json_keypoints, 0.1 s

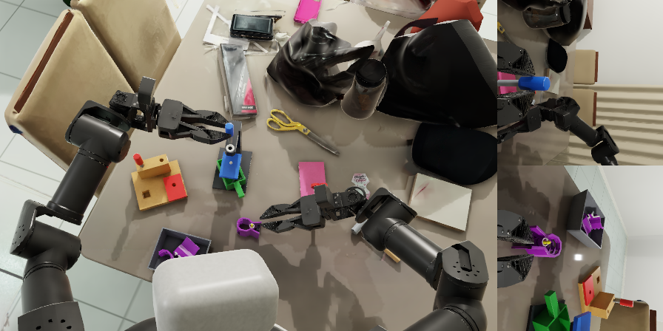R 386 -82 48, -11 90 -42, 99 13 0, 14. L 537 27 269, -8 -99 -14, -100 8 0, 19. Camera 32 -48 1164, 42 2 -91, 7 -100 1
{"right": {"points": [399.7, -190.2, 98.0, 369.2, -84.2, 47.8, 402.8, -79.9, 48.0]}, "left": {"points": [546.2, 145.1, 285.1, 517.6, 28.1, 268.9, 556.2, 25.1, 268.9]}}

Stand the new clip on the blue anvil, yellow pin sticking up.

{"right": {"points": [397.6, -183.1, 94.2, 367.0, -77.1, 44.2, 399.8, -72.7, 44.2]}, "left": {"points": [546.1, 145.1, 284.8, 526.9, 27.3, 268.7, 546.9, 25.8, 268.7]}}
